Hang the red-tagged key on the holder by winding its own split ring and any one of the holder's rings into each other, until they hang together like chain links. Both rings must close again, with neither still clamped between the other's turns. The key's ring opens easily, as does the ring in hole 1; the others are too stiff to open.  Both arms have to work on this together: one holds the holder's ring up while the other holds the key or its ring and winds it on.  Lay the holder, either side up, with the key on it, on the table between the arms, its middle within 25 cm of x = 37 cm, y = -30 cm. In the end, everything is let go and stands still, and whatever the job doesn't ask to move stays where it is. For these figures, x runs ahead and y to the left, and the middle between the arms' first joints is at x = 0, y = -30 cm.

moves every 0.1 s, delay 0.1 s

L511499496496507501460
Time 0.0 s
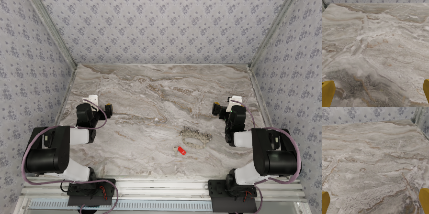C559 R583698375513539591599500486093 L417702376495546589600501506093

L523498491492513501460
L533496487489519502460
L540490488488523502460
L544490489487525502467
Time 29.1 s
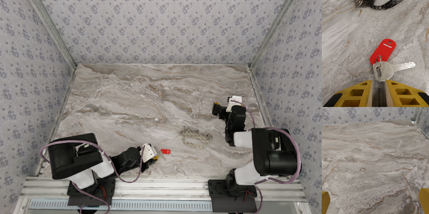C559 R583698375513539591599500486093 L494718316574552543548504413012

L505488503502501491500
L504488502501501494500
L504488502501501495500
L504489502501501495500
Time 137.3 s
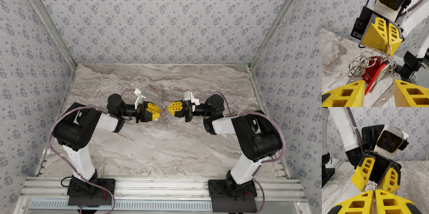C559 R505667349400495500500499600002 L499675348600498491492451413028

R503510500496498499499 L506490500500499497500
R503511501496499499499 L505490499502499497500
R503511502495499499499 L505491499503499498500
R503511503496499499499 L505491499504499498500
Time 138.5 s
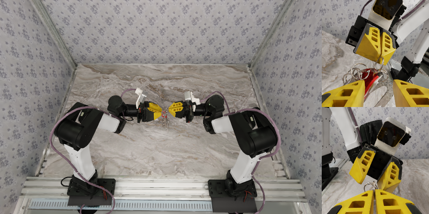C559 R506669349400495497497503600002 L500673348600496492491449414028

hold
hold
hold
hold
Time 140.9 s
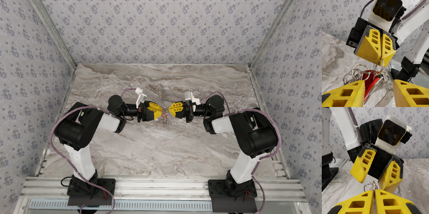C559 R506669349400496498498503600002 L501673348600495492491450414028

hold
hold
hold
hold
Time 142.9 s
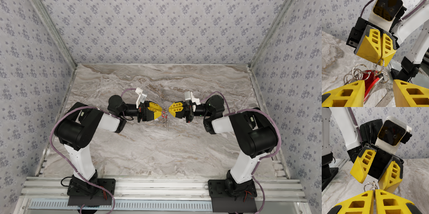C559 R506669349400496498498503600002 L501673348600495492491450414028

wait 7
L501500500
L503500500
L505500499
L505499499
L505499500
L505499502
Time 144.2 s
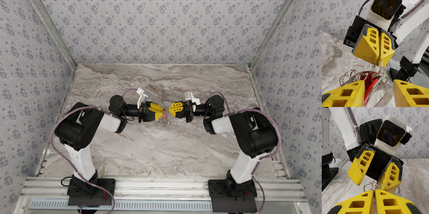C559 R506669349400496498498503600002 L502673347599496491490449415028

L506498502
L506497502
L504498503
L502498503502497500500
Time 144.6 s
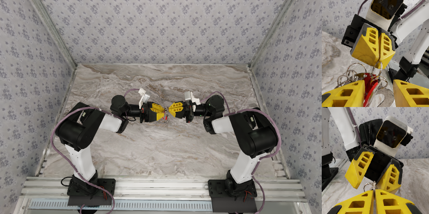C559 R506669349400496498498503600002 L504673347599496490489448415028

L500498503502497500500
L500497503503498500500
L500496502503498499500
L500495502504498499500
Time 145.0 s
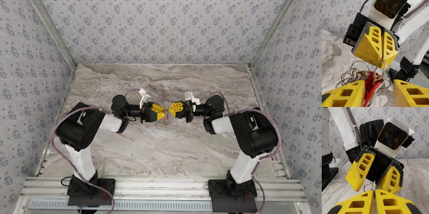C559 R506669349400496498498503600002 L504674347600497491491446416028

L500495501503498499500
L500495500503499499500
L499495500
L499495500
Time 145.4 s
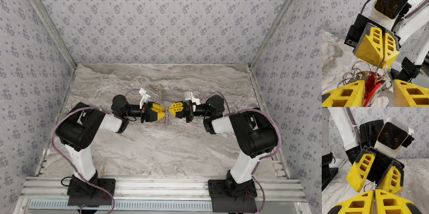C559 R506669349400496498498503600002 L504674348600497492491448415028

L499495500
L499495500
L499497499
hold
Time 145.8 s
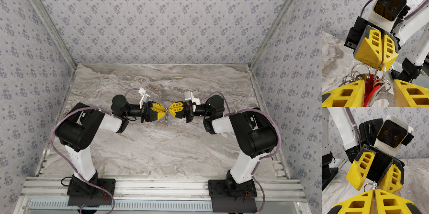C559 R506669349400496498498503600002 L504673348600496493492449414028

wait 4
L500500499
hold
L501499498
L501499498
L501499498500500500495
L501500498500500500495
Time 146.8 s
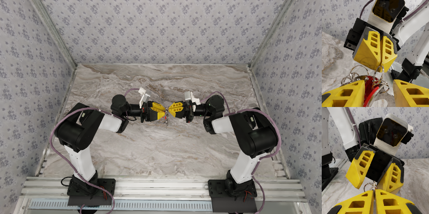C559 R506669349400496498498503600002 L504672348600496493492449414028

L501501498499500500495
L501501498499500500495
L501501498499500500495
L501501498499500500495
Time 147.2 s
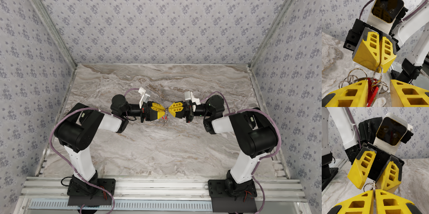C559 R506669349400496498498503600002 L504672348600496492491450414020

L501502499499500500495
L500502499499500500495
L500502499499500500495
L500502499499500500508
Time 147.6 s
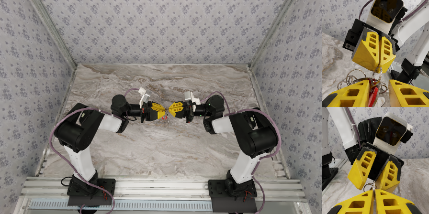C559 R506669349400496498498503600002 L504672348600496492491450414018

hold
hold
hold
hold
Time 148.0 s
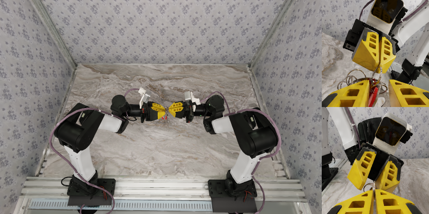C559 R506669349400496498498503600002 L504672347600495493492450414019

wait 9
L500501500507500500500
L500501500515500500500
L500501501521499499500
L500501501525499499500
L500501501527499499500
L500501501528499499500
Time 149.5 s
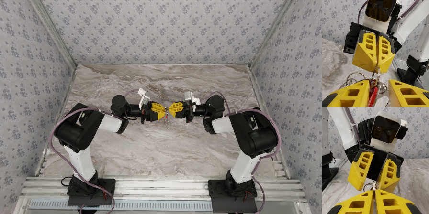C559 R506669349400496498498503600002 L504672347600495493492464407019

L500501501528498499500
L500501502529498499500
L500501502529498499500
L500501502528499499500
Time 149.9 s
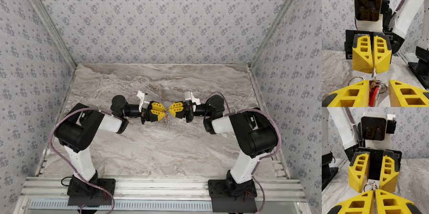C559 R506669349400496498498503600002 L504672347600495493492490401019

L500501502527499499500
L500501502527498499500
L500501502527498499500
L500501502528498499500
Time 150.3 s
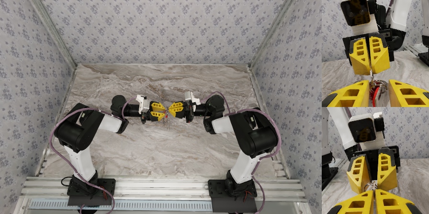C559 R506669349400496498498503600002 L504672348600495493494515401019

L500501502527498499500
L500501502527499499500
L500501503527499499500
L500501503528498499500
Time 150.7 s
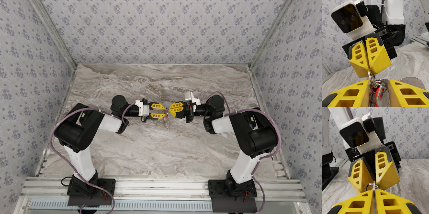C559 R506669349400496497497503600002 L504672348600495493495540408019

R500500502 L500501503521499499500
R500500502 L500501503513499500500
R500500503 L500501502507500500500
R500500503 L500501502504500500500
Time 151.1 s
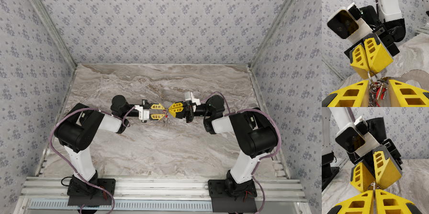C559 R506669348400496497496502600002 L504672348600495494497555417019

R500500502 L500501502
R500500502 L500501502
R500500502
R500500502
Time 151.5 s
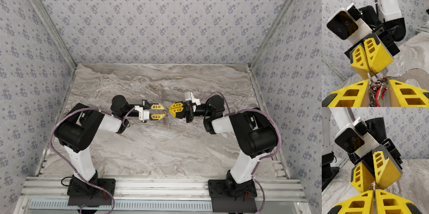C559 R506669348400496497496502600002 L504672348600495494498557418019

R500500502
R500500502
R500500502
hold
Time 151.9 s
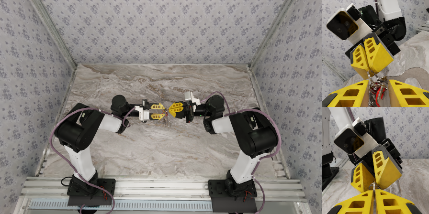C559 R506669349400496497497503600002 L504672348600495494498558419019

hold
hold
hold
L500500499499501501514
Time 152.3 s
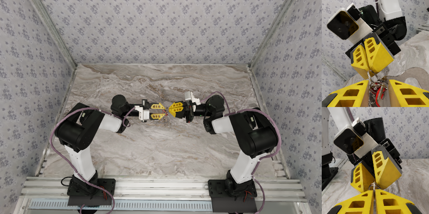C559 R506669349400496498498503600002 L504672349600495494498558419019

L500500499499501501508
hold
R500501498
R500501498
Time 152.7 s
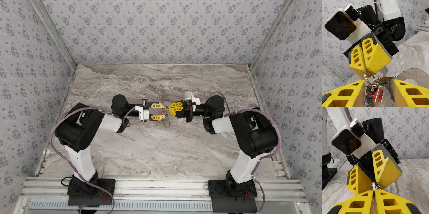C559 R506669349400495499499503600002 L504672348600496493497558419027

R500501498
R500500498
R500500498 L500499500483500501500
R500500498 L500499500466501502500
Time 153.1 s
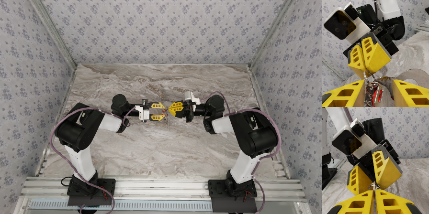C559 R506669349400495499499503600002 L504672348600496493496557418027

R500500498 L500498500451502503500
R500500498 L500498500442502503500
R500500498 L500497501438502504500
R500500498 L500497501436502504500
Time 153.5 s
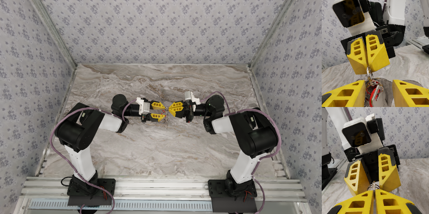C559 R506669349400495499499504600002 L504673348600496492493519402027

R500500498 L500497501436502504500
L500496502436502504500
L500496502453501502500
L500496502471500501500
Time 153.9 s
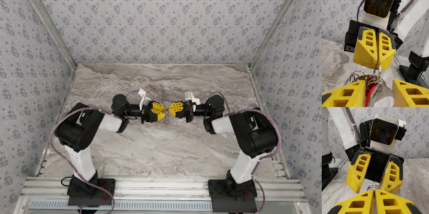C559 R506669349400496498498504600002 L504673348600497491491460409027

L500496502485499500500
L500496502493499499500
L500496502496499499500
L500496502
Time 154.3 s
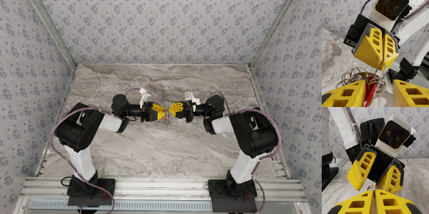C559 R506669349400496498498503600002 L504673347600497491491444418027

L500496502
L500496502
L500496502503498498500
L500496502503499499500
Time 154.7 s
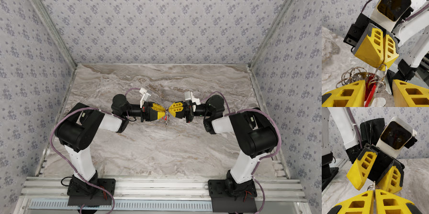C559 R506669349400496498498503600002 L504673347600497491491441420027

L500497502503499499500
L500499502
L500499501
hold
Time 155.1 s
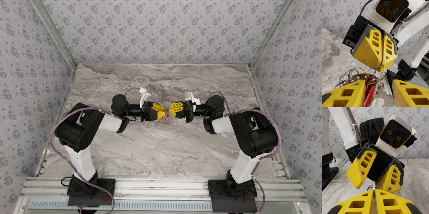C559 R506669349400496498498503600002 L504672347600496491491442419027

hold
hold
hold
hold
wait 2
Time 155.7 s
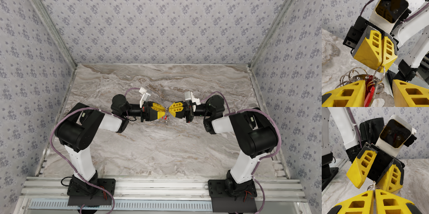C559 R506669349400496498498503600002 L504672348600496492491443418027

hold
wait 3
L501501502
L501502503
L501502503500500500495
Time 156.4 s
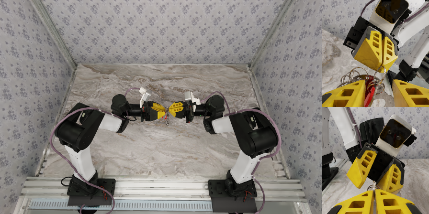C559 R506669349400496498498503600002 L504672348600496492491444418027

L501502502499500500495
L501504501499500500495
L501504501499500500495
L501504501499500501495
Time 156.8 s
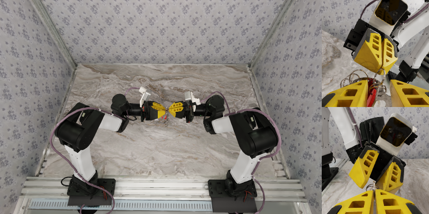C559 R506669349400496498498503600002 L505672348600495492491444417021

L500503501498500501495
L500502501498500501495
L500502501498500501495
L501502500498500501508
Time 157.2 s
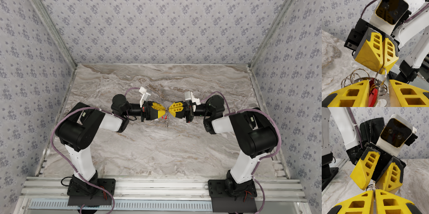C559 R506669349400496498498503600002 L505672348600495492491445417019

L501502500
L500502500
hold
hold
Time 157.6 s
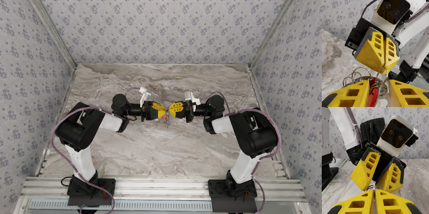C559 R506669349400496498498503600002 L505672348600496492491444418019

hold
hold
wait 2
L500500499508500499500
L500500499516500499500
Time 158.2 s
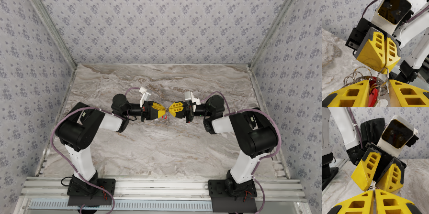C559 R506669349400496498498503600002 L505672349600496493492444418019

L500500498523499498500
L500500498526499498500
L500500498528499498500
L500500498529499498500
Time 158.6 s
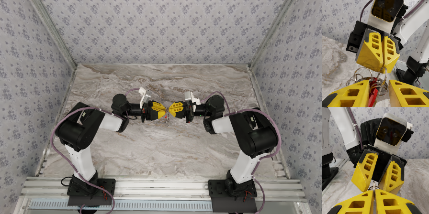C559 R506669349400496498497503600002 L505672349600496493492460409019

L500500497530499498500
L500500497530499498500
L500500497530499498500
L500500496530499498500
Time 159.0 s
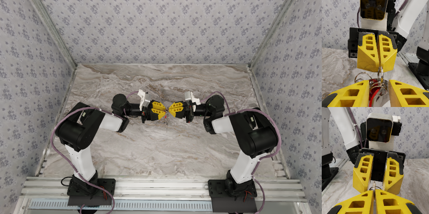C559 R506669349400496498498503600002 L505672349600496493493487401019

L500499496530499498500
L499499496530499498500
L499499496530499498500
L499499495530499498500
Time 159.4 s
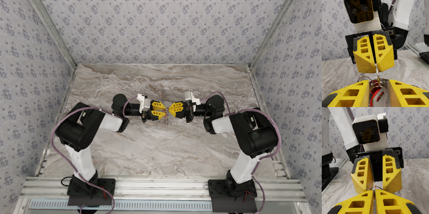C559 R506669349400496498498503600002 L505672349600496493494515401019

L499499495530499498500
L499499495530500498500
L499500494529500498500
L499500494529500498500
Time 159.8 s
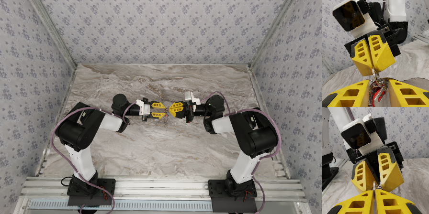C559 R506669349400496498498504600002 L505672349600496494496542409019

L499499494521500499500
L499499494514501499500
L499500494507501499500
L499499494503501500500
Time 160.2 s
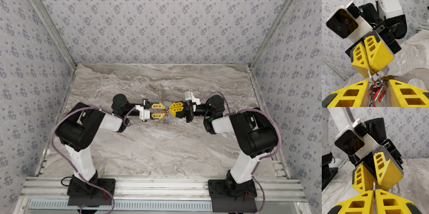C559 R506669349400496498498503600002 L505672349600496494498559419019

L499499494
L499499494
L499499494
L499499494
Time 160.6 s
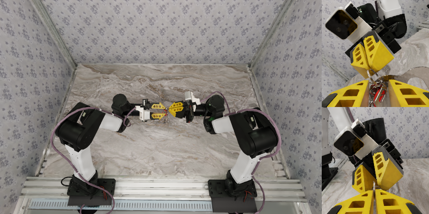C559 R506669349400496498498503600002 L505672349600496494498561421019

L500499495
L500499496
L500499497
L500499497
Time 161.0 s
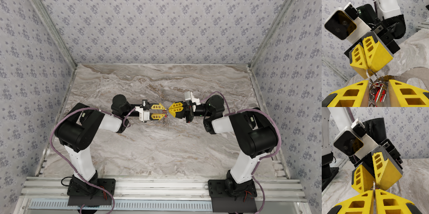C559 R506669349400496497497503600002 L505672349600496494498561420019

L501499498
hold
hold
hold
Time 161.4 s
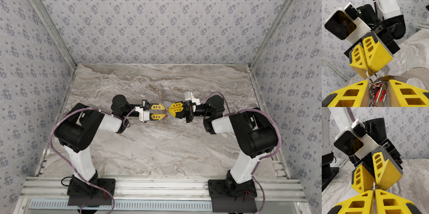C559 R506669348400496497497503600002 L504672348600496494498561420019

hold
hold
hold
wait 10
L500500500501501500514
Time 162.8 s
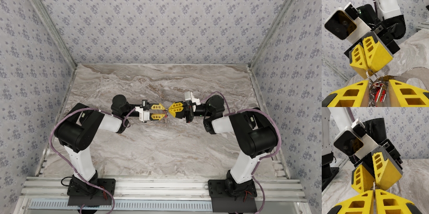C559 R506669349400496497497503600002 L505672348600496494498560420019

L500500499501501500508
hold
L498499502
L498500501
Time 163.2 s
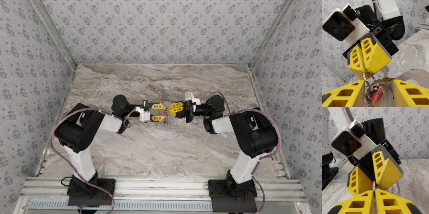C559 R506669349400495498497503600002 L505672348600496493497560420027

L498500501
L498500501
L498500502482501501500
L498500502465502502500
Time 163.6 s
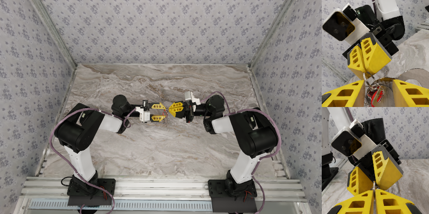C559 R506669349400495498497503600002 L505672348600496493497560420027

L499500502449503503500
L499500503441502504500
L499501504436503504500
L499501504433503505500
